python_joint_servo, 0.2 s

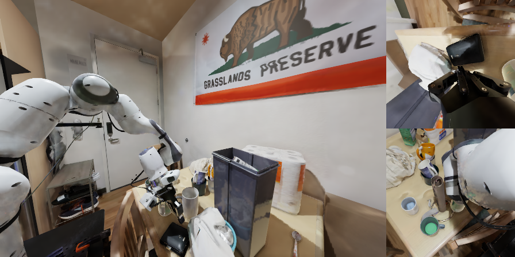R joints 41 35 -31 -126 139 198 -129, 473 -90 73, 27 -42 -87, 2 90 -43, 4. Camera 250 -452 530, 62 78 -12, 78 -62 0
arm.servo_j([0.709, 0.618, -0.537, -2.196, 2.424, 3.452, -2.245])
arm.gripper.move(0.004)

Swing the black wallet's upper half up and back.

arm.servo_j([0.756, 0.480, -0.715, -2.425, 2.342, 3.149, -2.288])
arm.gripper.move(0.045)
